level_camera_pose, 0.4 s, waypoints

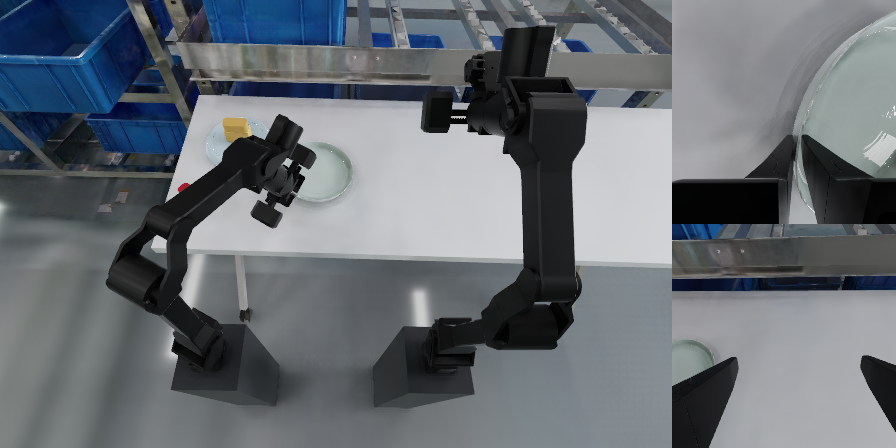R 237 439 484, -2 65 76, 100 1 2, 86. L -88 684 475, 19 92 35, 49 -40 78, 4. Camera 718, 2 87 50, 100 -2 0
R559610371498565576600501502086 L478671369519592535549460578004

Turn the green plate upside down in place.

L479655371525583550580453538000
